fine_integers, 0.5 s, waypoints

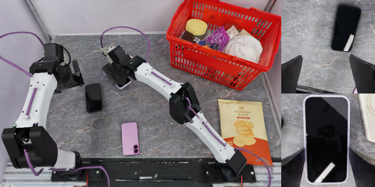R 445 157 50, 49 42 -76, 66 -75 0, 75. L 313 336 176, 45 14 -88, 33 -94 3, 81. Camera -163 13 957, 49 3 -87, 1 -100 -3
44499,15720,5027,-25683,-9610,-9396,7523,31271,33637,17562,-29475,-5119,-7479,8144

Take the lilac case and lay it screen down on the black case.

38927,10618,18128,-25154,-3768,-4603,5790,28186,29314,18271,-30699,-2936,-11703,8220
